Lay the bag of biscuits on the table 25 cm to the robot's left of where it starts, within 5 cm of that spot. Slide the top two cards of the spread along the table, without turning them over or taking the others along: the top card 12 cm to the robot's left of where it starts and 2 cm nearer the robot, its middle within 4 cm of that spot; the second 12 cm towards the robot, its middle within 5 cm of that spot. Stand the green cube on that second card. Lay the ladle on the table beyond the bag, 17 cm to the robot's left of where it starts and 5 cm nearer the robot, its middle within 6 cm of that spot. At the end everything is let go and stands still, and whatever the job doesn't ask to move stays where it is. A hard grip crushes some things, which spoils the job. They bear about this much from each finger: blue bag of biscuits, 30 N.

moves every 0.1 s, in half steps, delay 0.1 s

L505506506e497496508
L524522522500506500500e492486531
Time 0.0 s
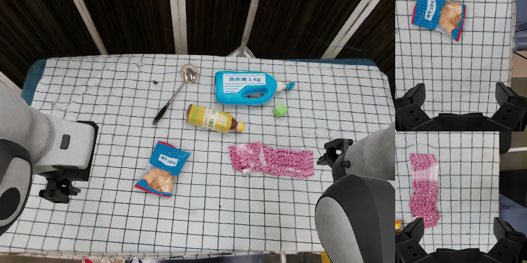C569 R565635270502600499494499400085e557551152 L438634278501600500497500400085e432550159

L552548544500514500500e487472567
L590580567500522500500e483458610
L626614578497528500500e487450653
L653644575496532499500e503450686
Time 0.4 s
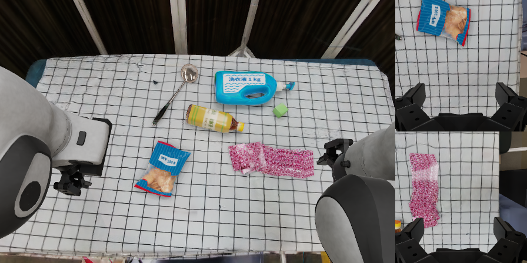C569 R565635270502600499494499400085e557551152 L444638283501600502490502401085e431548166

L670666565494532501500e523460705
L674676548494532501500e545476709
L668674529494530501500e564492700
L650660513494526501500e574508675
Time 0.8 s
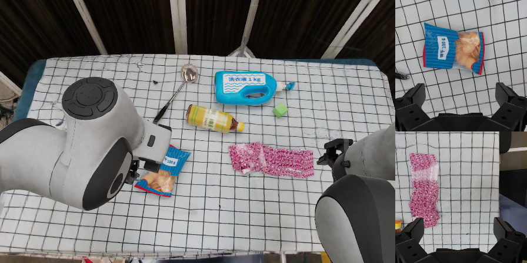C569 R565635270502600499494499400085e557551152 L467660290501600501472501404085e432542189

L623634504497520500500e573516643
L586596503497512500500e556518601
L553556505e535512562
L526524509
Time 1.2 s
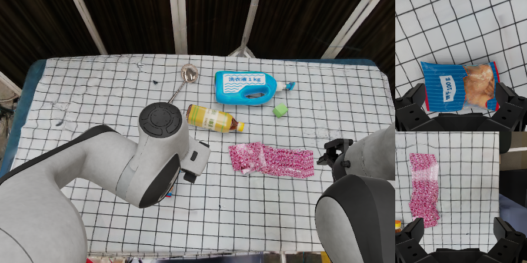C569 R565635270502600499494499400085e557551152 L484679290500600498462498408085e441543208

L513506509
L509500509
L507502505
L506504502
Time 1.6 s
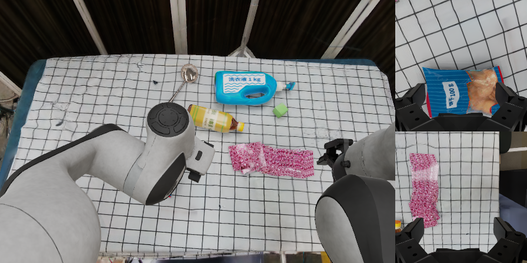C569 R565635270502600499494499400085e557551152 L486681291500600498461498408085e443544212

L504504501
L504504501
L503504500
L502504501
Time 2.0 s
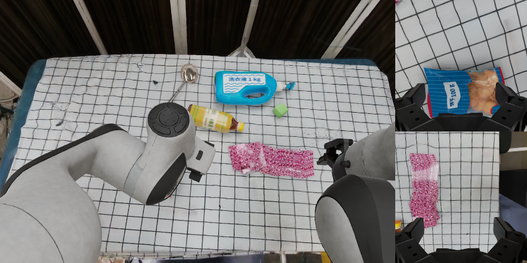C569 R565635270502600499494499400085e557551152 L487681291501600498462499408085e443544212

hold
hold
hold
hold
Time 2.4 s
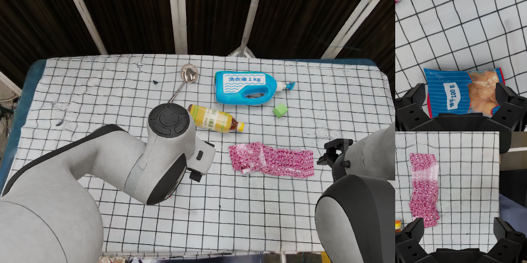C569 R565635270502600499494499400085e557551152 L487682291501600498462499408085e443544212

hold
L512518496500502500492
L525538493500502500492
L539562491500502500484
L548580488500502500490
L544588490499502502488
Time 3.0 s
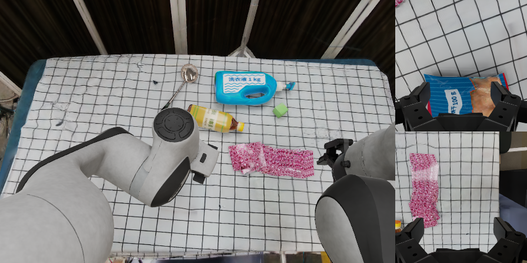C569 R565635270502600499494499400085e557551152 L490686290501600499461500408070e446545216

L537588492
L523584499
L514580505
L499564509
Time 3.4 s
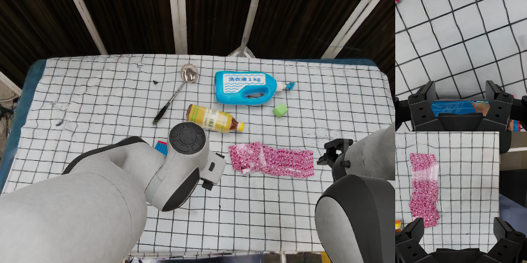C569 R565635270502600499494499400085e557551152 L494698288501600498461499408062e452550225

L489550512
L476528517500498500500
L462508522502494501500
L440498526502482501500
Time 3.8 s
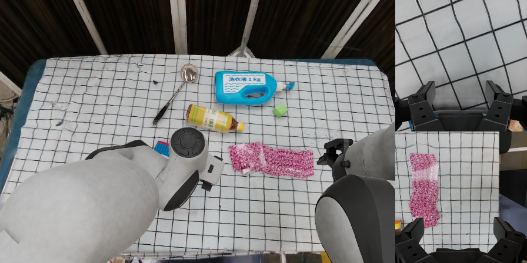C569 R565635270502600499494499400085e557551152 L493706289501600498462498407062e455553231

L421494528503468500500
R487516511500498500493 L407494524501458498500
R475532521500496500493 L398494519501454498500
R460552535500492500486 L396494512498452499500
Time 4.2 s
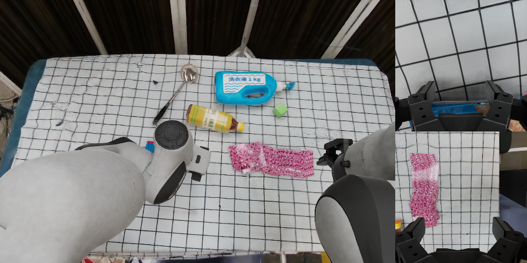C569 R564635270502600499494499400080e557550153 L483706294501600499477499403062e453553233

R449570545499492502491 L398490509500452500500
R441582549497492500485 L402488504501454498500
R441586549496492502491 L403486502501458498500
R440584550496492502485 L403486492500472497500
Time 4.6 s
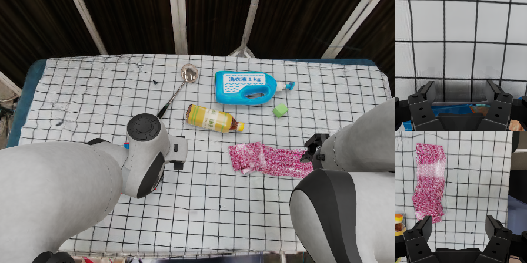C569 R558642276502600500500500400063e558547160 L468707298500600499500499400062e449553234

R440582550498494503491 L403486485500484497500
R440580550498494503485 L402486479500492497500
R440580550498494503491 L401486476
R440578553496494502485 L400486475
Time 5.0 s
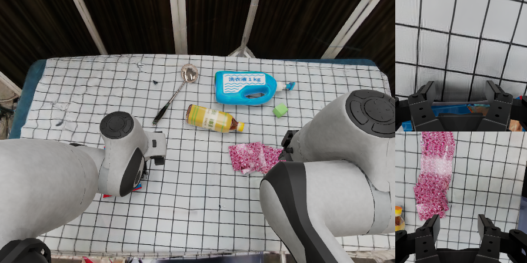C569 R551653283502600500505500400044e558544172 L454707298500600499511499401062e444552234

R438576556496494502491 L400488475
R438576559496494502485 L403488475502504497500
R437578561496494502491 L403488475502506497500
R437580561498494503485 L414490476502506497500
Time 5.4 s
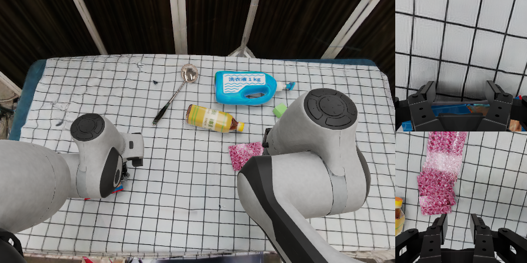C569 R543662289502600500510500401026e557542185 L439707297500600499512499401062e439552233

R438580559498494503491 L425490478501506498500
R438580559497494500485 L461470482
R438580559497494500491 L492448487
R447570553497494500488 L515422496500506497500
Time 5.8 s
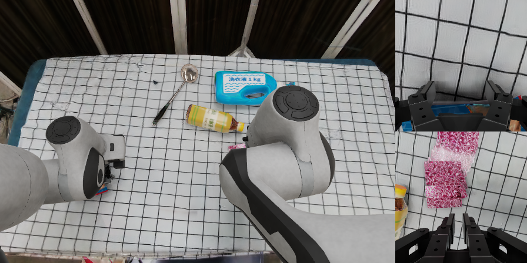C569 R535672296501600500514500401008e555543200 L429706296500600499513499401062e436551232

R458562546498496499494 L524402497500506497500
R471550538 L523400499
R480534528 L525408506
R489522519 L524424507
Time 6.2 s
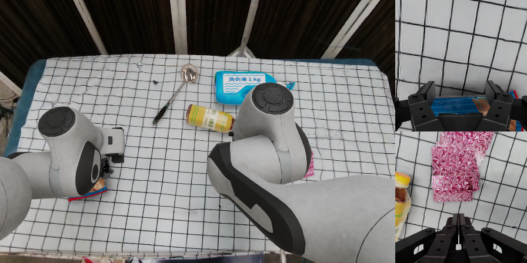C569 R529680301500600499517499401001e553545211 L431696299501600501511501401062e435547224

R492512514 L522440511
R495508511 L519454508494502501500
R496508509 L515462506494502501500
R497508508 L512472501493502503500
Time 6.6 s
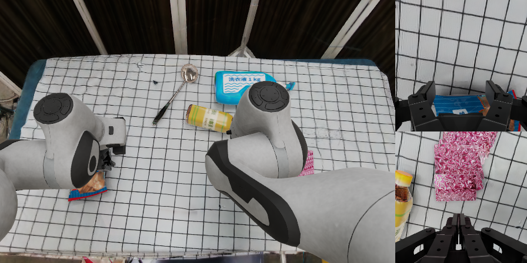C569 R528681302500600499517499401001e553546213 L435688302502600502511502401062e434545217

R497510505 L508474499493502503500
R498508503 L508476496493502503500
R498506503 L508474496494502501500
L510474497
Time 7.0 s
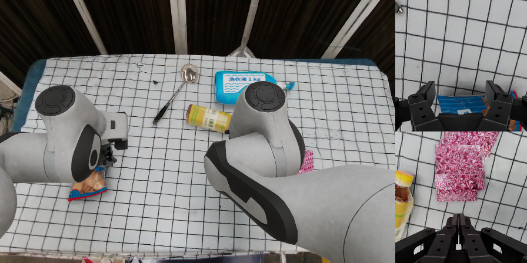C569 R528682303501600499517499401001e553546214 L436685304502600502511501401062e434545217

L510474497
L509476494
L507480490494500501500
L505484486494500501500
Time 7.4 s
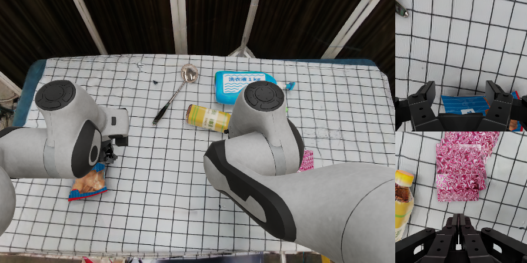C569 R528682303501600499517499401001e553546215 L437684306502600502511502401062e434545217

L503486485494502501500
L503488485494502501500
L503488485494502501500
L502488487
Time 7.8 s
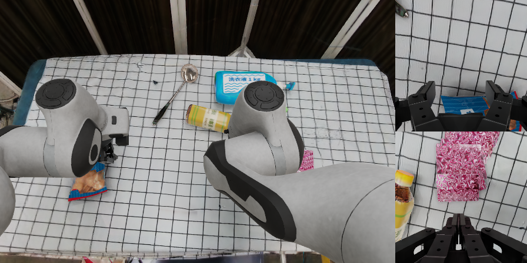C569 R528682303501600499517499401001e553546215 L437683306502600501511501401062e434545216

L499490492
L496494495
L495500497
L494504498
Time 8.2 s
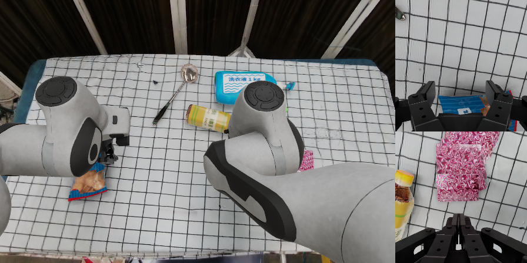C569 R528682303501600499517499401001e553546215 L438681304502600499510499400062e434544214

L497504498
L498504499
L500504497
L501504498
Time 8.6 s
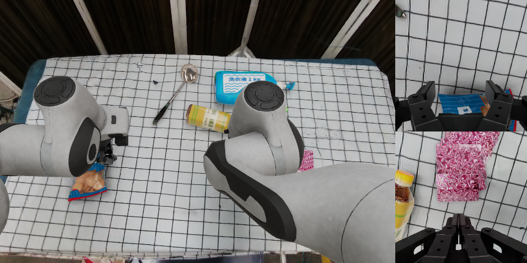C569 R528682303501600499517499401001e553546215 L437681304502600499510499401062e434544214

L501504498
hold
hold
hold
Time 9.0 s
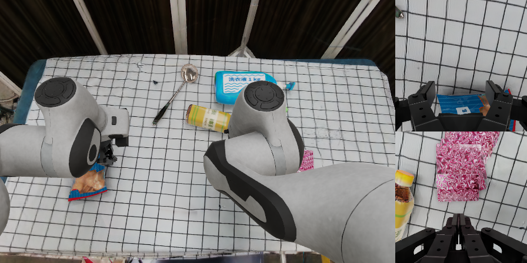C569 R528682303501600500517499401001e553547215 L438682304502600499510499401062e434544214

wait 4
R504522498500498500499
R507546497
R509572501
R511594505
R513608509
R514614512
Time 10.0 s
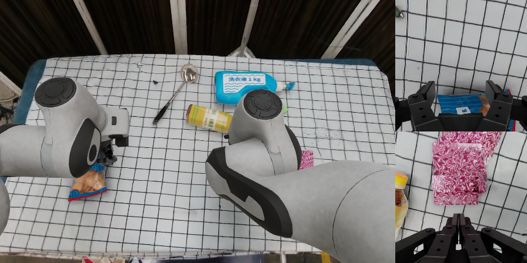C569 R529689302501600500518500402001e552548219 L438682304502600499510499401062e434544214

R511600513
R508584513
R504566515
R502552518
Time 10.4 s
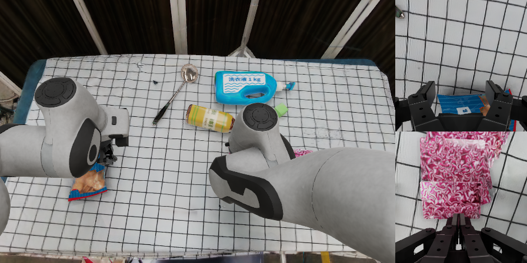C569 R530702301501600499518499402001e552553229 L437682304502600499510499401062e434544214

R499546522
R499544522
R483536517
R466530513
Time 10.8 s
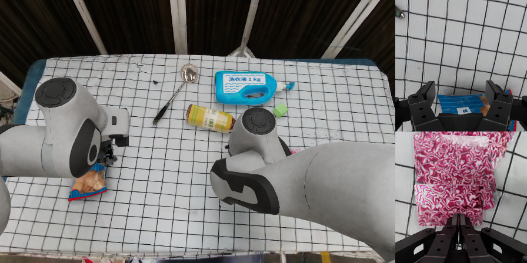C569 R530706302501600499518499402001e551555233 L437682304502600499510499401062e434544215

R451526507
R442528503
R438528500
R437528499
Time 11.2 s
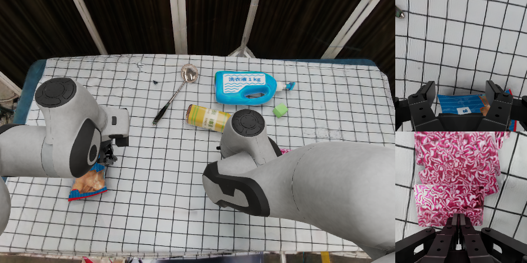C569 R524707301501600500518500402001e549556233 L437682304502600499510499401062e434544215

R432526499
R427526495
R423526494
R421524493
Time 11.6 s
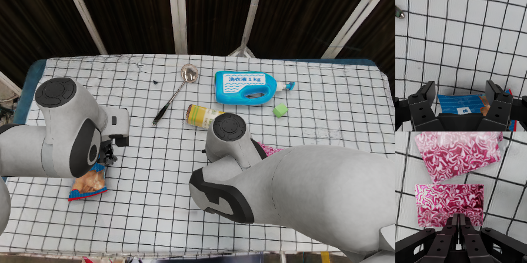C569 R514707299501600500518500402001e545556233 L437682304502600499510499401062e434544215

R427524495
R435524495
R457510501
R477496505
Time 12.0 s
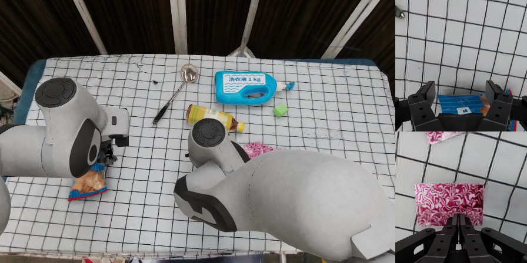C569 R503707297500600501518501402001e541557233 L437682304502600499510499401062e434544215

R493476507
R501460508
R532438513497492498499
R560424518497484498499
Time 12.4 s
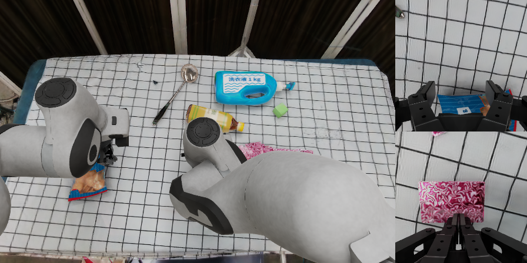C569 R501705297500600501518501402001e541556231 L437682304502600499510499401062e434544215

R593414522496474499499
R614410520496470499499
R615414511494470501499
R609418506494470501499
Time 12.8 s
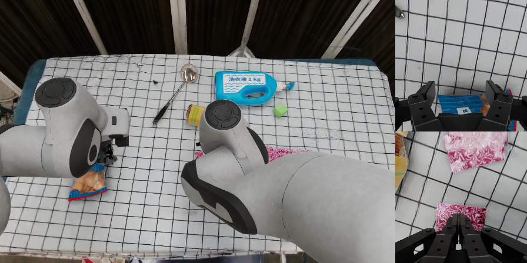C569 R514693303502600502529501404001e547551224 L437682304502600499510499401062e434544215

R580434498493474503499
R558450495493478503499
R528470488495486504499
R509486487495492504499
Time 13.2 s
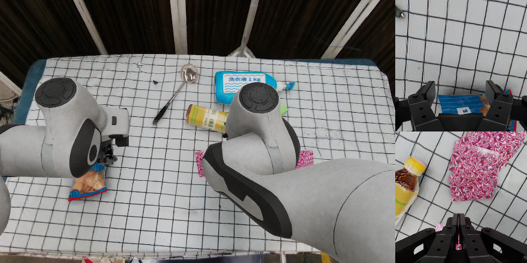C569 R528683305503600502540501408001e552547217 L437682304502600499510499401062e434544215

R500498486495494504499
R498502486495496504499
R496502488495498504499
R495500489495498504499
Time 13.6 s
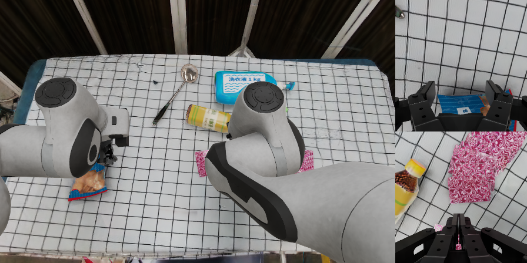C569 R529682304502600502542501409001e553546215 L437682304502600499510499401062e434544215

R496498492
R496498495
hold
hold
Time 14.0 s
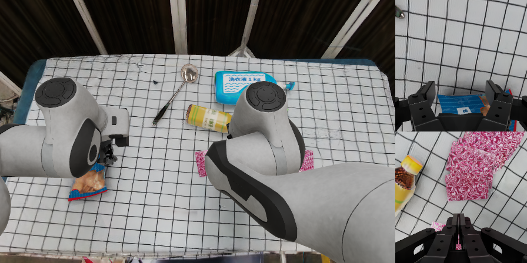C569 R528682303501600500543499410001e553546215 L437682304502600499510499401062e434544215

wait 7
R503522502
R506544502500498500499
R509572501500494500499
R512596504500492500499
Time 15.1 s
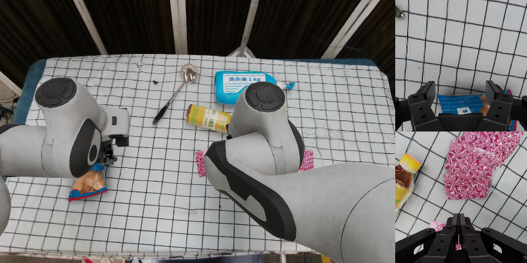C569 R528684303501600499544499410001e552547216 L438682304502600499510499401062e434544215

R515610506503490500499
R520616509503490500499
R519600511504490498499
R516584512506492499499
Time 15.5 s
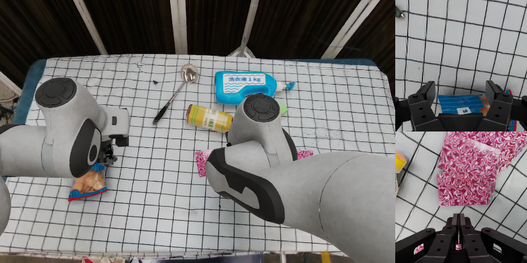C569 R529696301500600497546497411001e552551225 L438682304502600499510499401062e434544215

R510564514506494499499
R507552517506494499499
R504544518507494497499
R505544521507494497499
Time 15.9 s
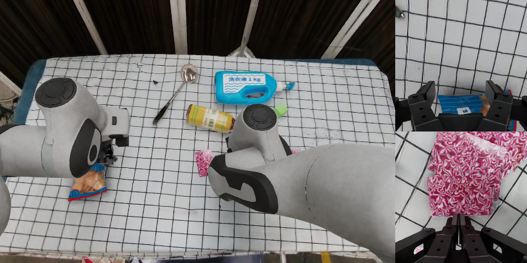C569 R530705300500600497547497412001e551554231 L438682304502600499510499401062e434544215

R489534512507496497499
R475528504506498499499
R461520497506498499499
R452520488
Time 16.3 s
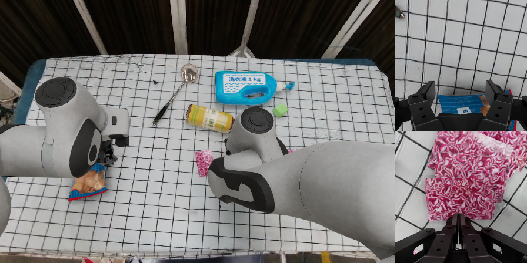C569 R529707300501600498549498413001e550556233 L438682304502600499510499401062e434544215

R460518474
R472514460
R494510447
R512506435
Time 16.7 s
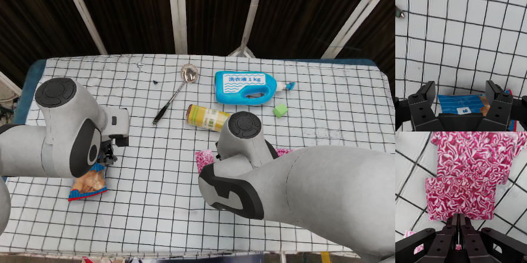C569 R523707297501600498549498413001e548555232 L438682304502600499510499401062e434544215

R526506423
R530506416
R533504413
R534504411
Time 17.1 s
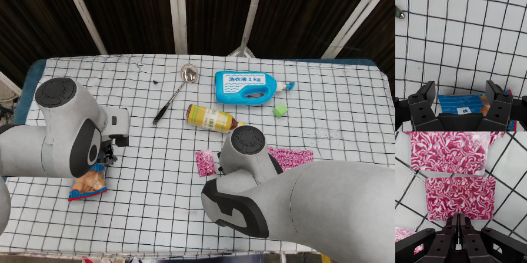C569 R525707288501600498549498413001e548553228 L438682304502600499510499401062e434544215

R537504411
R538504412
R535504419
R532502427
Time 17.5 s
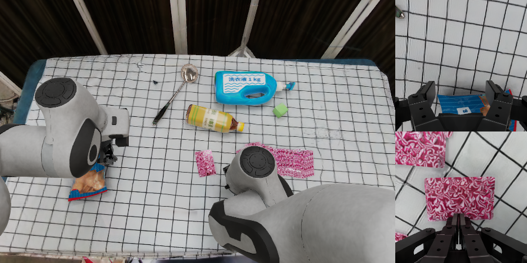C569 R529707277501600498549497413001e550550223 L438682304502600499510499401062e434544215

R523486450
R515468469
R507434493504506501514
R503402507504512501512
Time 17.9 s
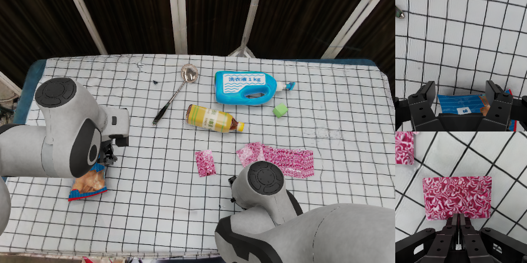C569 R532706270501600498548497412002e551547216 L438682304502600499510499401062e434544215

R501376526504524501540
R502362538506536499534
R504378540506536499540
R503402534504534498538
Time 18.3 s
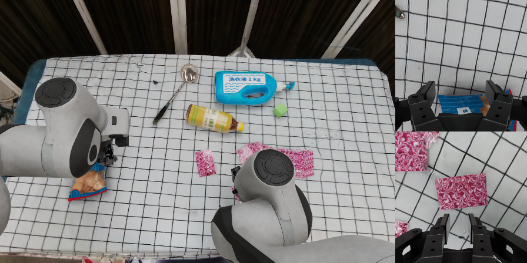C569 R531691273500600498538498407028e553543201 L438682304502600499510499401062e434544215

R503442520503522500529
R503474510501514498520
R502494504500508497510
R503502502498506499500
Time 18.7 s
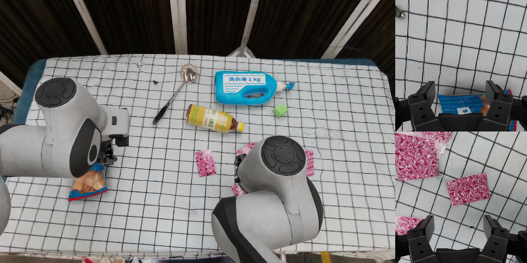C569 R531681277500600500529500404061e555542191 L438682304502600499510499401062e434544215

R503502502498506499500
R502502504
R502502504
R499502504
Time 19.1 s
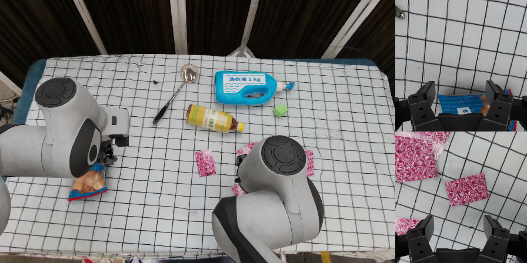C569 R532681276500600500527499404061e554542191 L438682304502600499510499401062e434544215

R499502504
R499502504
hold
hold
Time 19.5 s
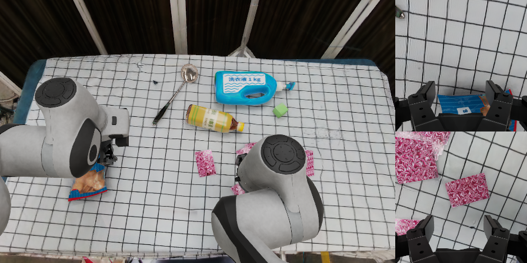C569 R532681277501600500526499403061e554542191 L438682304502600499510499401062e434544215

hold
hold
hold
hold
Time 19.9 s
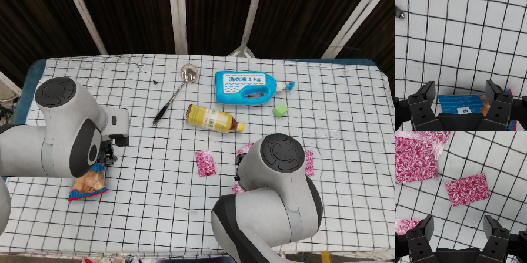C569 R532681277501600499526499403061e554542192 L438682304502600499510499401062e434544215

hold
R501498508501502498500e500500503
R501494530500508500500e501502520
R505488565500518503500e499504546
R515486604499528504500e502508577
R530488641498538503500e504514608
R548494671497546505500e509524636
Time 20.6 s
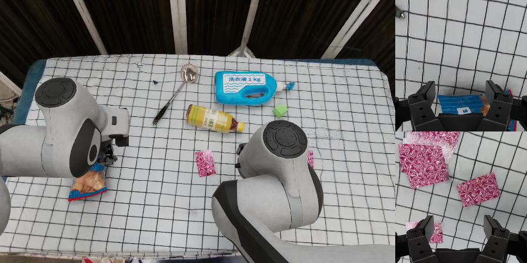C569 R532678285499600500517501401061e554542197 L438682304502600499510499401062e434544215

R569504694496554502500e512536656
R590516704494558501500e517550666
R612526705494560498500e524562669
R628536696495560497500e531572664
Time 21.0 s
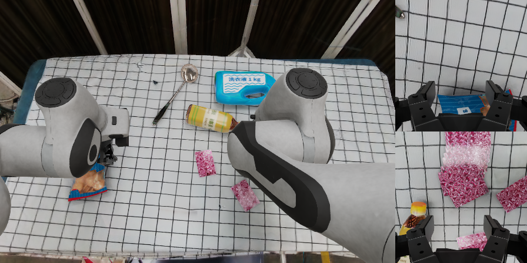C569 R542676311496600501489500401061e556546214 L438682304502600499510499401062e434544215

R637542681495556494500e533580651
R636544658496552492500e533582634
R623540631496544492500e529578611
R601534603497534490500e523566588
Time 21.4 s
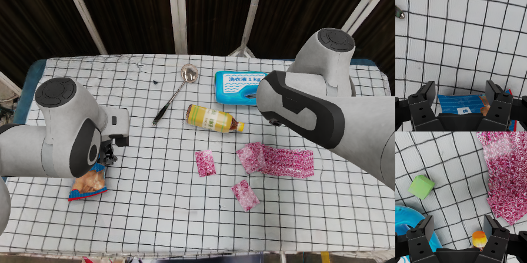C569 R563681335497600500460499408061e561555233 L438682304502600499510499401062e434544215

R568522573497524493500e515550562
R535510547499512494500e506532536
R514500529499506494500
R503494517
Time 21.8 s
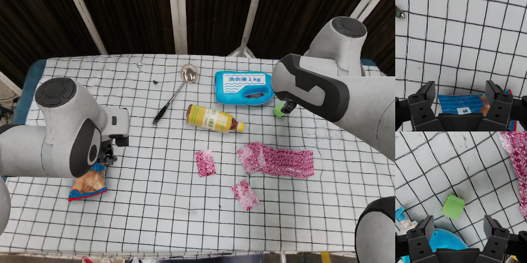C569 R573685345498600499449498414061e564562242 L438682304502600499510499401062e434544215

R502492511
R501492508
R503494507
R501496506
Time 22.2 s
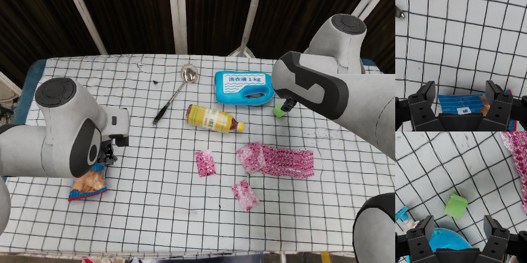C569 R573685346499600498448498415061e564563243 L438682304502600499510499401062e434544215

R502498504
hold
hold
hold
